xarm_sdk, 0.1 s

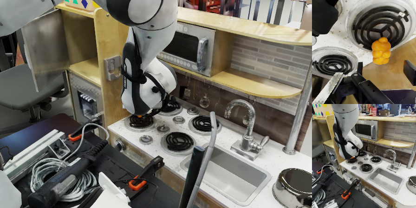R 618 238 87, 35 40 -85, -74 68 1, 67. Camera -10 -490 650, 60 62 -51, 72 -70 0
arm.set_servo_cartesian([618.4, 238.4, 87.0, 179.4, 31.9, -132.8])
arm.set_gripper_position(642)

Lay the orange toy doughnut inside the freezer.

arm.set_servo_cartesian([618.1, 238.7, 85.4, 179.2, 32.0, -132.8])
arm.set_gripper_position(631)
